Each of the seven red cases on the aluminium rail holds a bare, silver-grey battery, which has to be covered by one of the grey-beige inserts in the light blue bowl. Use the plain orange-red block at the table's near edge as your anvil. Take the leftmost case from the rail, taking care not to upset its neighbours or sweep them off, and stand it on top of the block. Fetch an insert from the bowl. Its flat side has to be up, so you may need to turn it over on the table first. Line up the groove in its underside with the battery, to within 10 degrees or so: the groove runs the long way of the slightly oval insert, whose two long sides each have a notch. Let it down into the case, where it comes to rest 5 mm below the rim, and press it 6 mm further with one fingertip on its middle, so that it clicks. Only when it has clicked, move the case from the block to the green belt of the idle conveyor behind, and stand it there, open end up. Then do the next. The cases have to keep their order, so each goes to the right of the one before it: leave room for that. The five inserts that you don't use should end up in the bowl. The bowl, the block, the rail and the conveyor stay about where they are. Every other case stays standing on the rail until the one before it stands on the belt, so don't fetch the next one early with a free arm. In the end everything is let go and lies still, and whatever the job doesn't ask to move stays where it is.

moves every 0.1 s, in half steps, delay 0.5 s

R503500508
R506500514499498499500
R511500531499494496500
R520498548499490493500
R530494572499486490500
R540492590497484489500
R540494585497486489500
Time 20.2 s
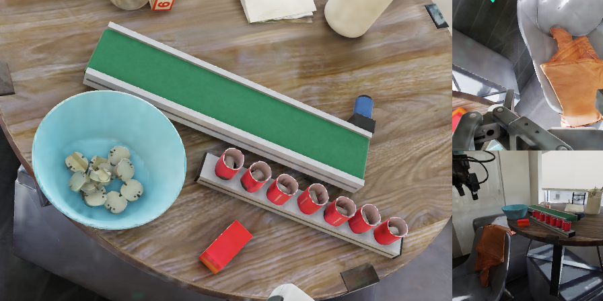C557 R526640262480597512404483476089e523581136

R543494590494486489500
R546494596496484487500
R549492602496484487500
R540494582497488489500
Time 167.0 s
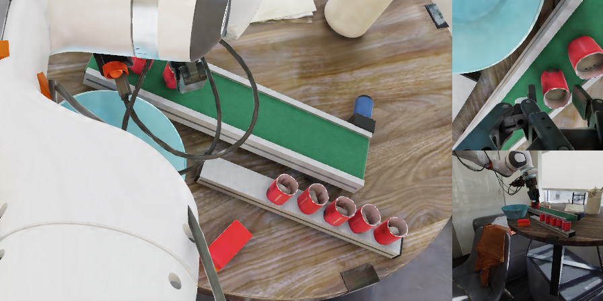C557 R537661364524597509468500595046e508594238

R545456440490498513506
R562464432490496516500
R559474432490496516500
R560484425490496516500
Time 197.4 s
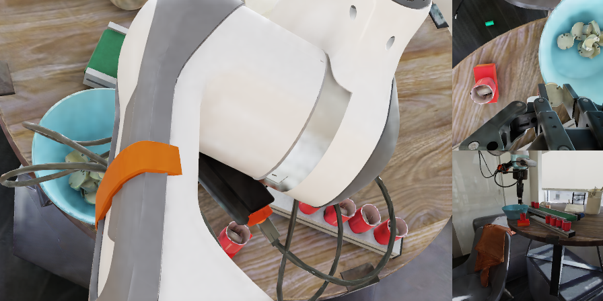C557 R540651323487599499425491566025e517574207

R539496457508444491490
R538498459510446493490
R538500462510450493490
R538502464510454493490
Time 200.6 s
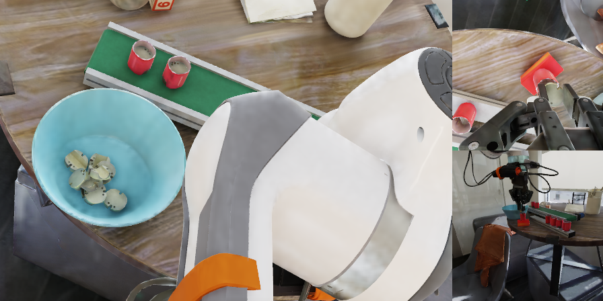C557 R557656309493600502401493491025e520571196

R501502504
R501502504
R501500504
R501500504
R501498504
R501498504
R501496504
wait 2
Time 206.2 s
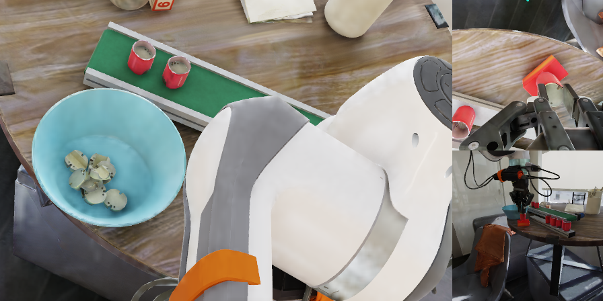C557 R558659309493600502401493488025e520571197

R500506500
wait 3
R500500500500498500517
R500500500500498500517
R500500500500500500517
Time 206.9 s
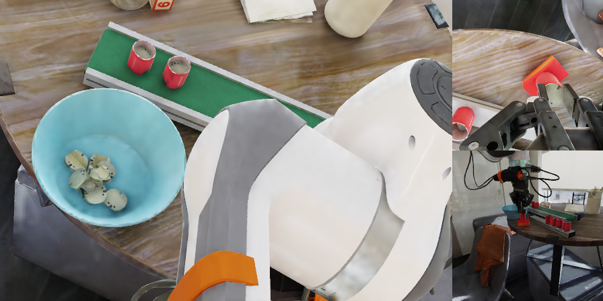C557 R558660309493600502401493488025e520571197

R500500500500500500510
hold
hold
hold
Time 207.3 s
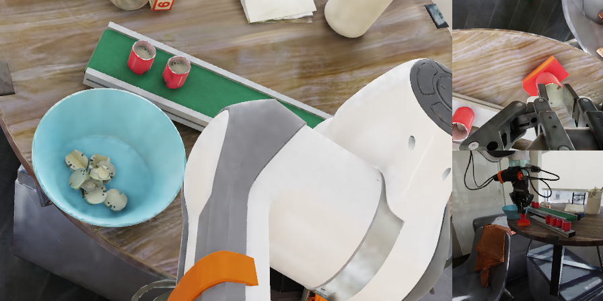C557 R558660309493600502401493488031e520571197

hold
hold
hold
hold
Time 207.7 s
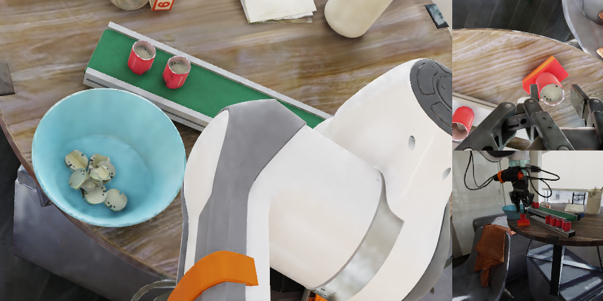C557 R558660309493600502401493488042e520571197

hold
R500492500
R500486500
R500478500
R499472501500498500500
R497474500500490497500
R494476497499482496500
R490482496497472494500
R489486492496464493500
R489490489496460490500
R489492486494460489500
R491496483493464487500
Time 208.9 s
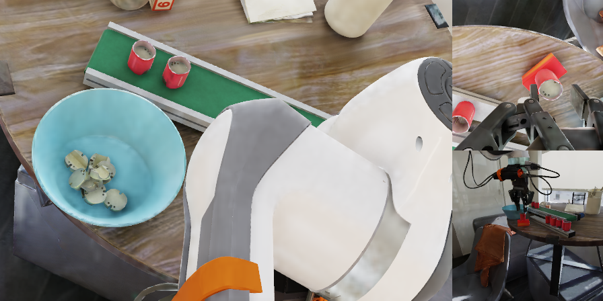C557 R557657310493600504401493484042e520571196

R493498482493468490500
R494498480493472490500
R496498482494476492500
R498498482494480492500
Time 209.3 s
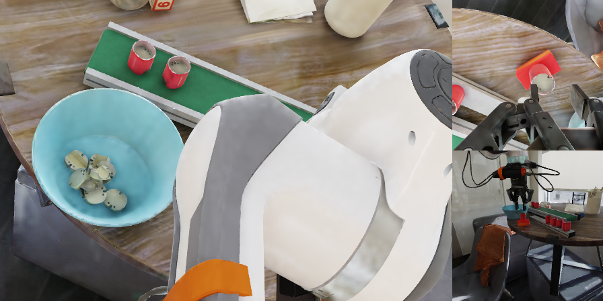C557 R555656310494600504406496467042e520570195

R498498482494484492500
R500498483494486492500
R500498486494488492500
R500500486496490493500
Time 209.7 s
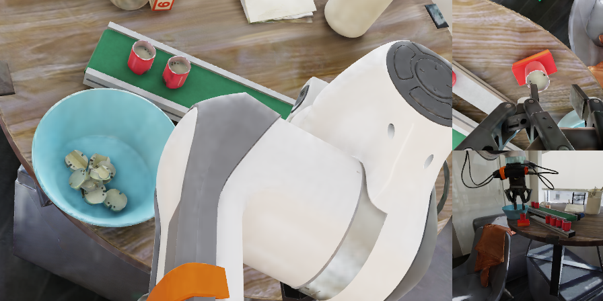C557 R553656310496600503411498454042e520570194

R500502486496492493500
R501500487496494493500
R504498490496496493500
R506496491497498494500
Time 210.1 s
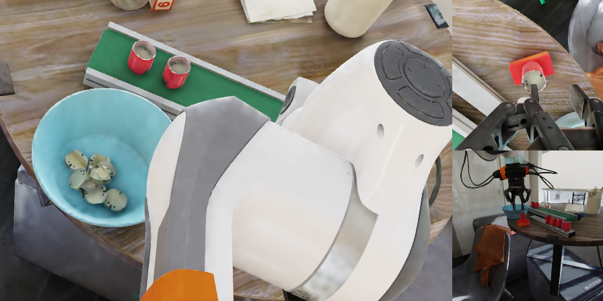C557 R552657309497600502414499448042e519570194

R506496491497498494500
R506496491497498494500
R504496493497498494500
R501498493
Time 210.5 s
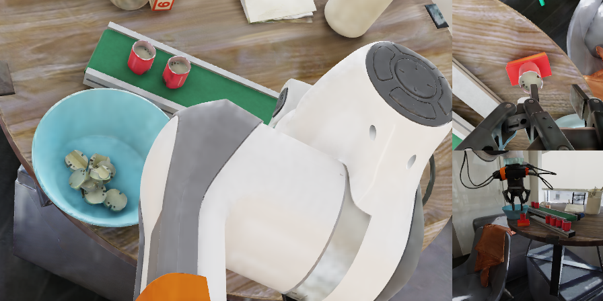C557 R552657309497600501416499447042e519570194

R501498493
R501500496
hold
hold
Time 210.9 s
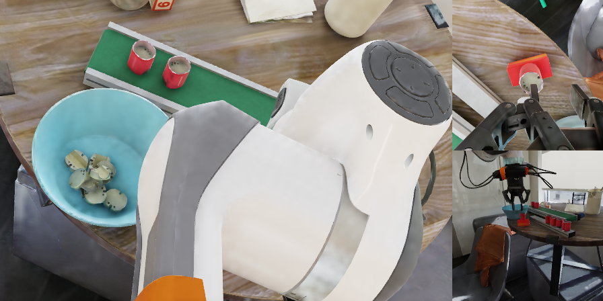C557 R552657308499600501416500445042e519570193

hold
hold
hold
hold
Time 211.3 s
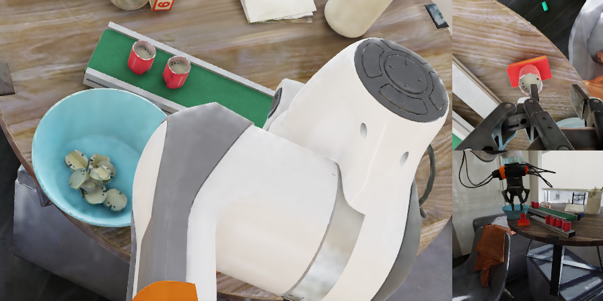C557 R552657308500600500417500445042e519570193

hold
R500506500
R500512500
R503518500
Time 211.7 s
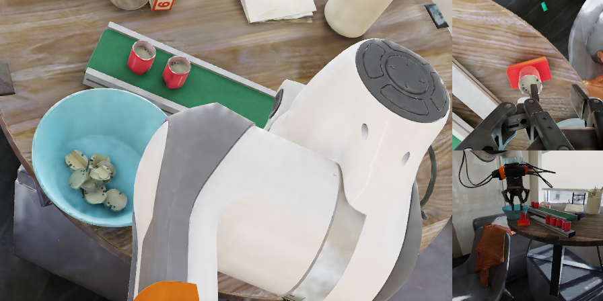C557 R552657307500600500416500446042e519570193

R503522500
R503518503
R504514507
R504510510
R503508511
R503508511
R503508511
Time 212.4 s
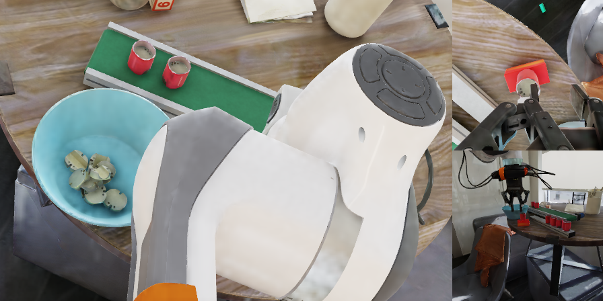C557 R552659306500600499416499446042e519570193

R504508510
R503506508
R503504506
hold
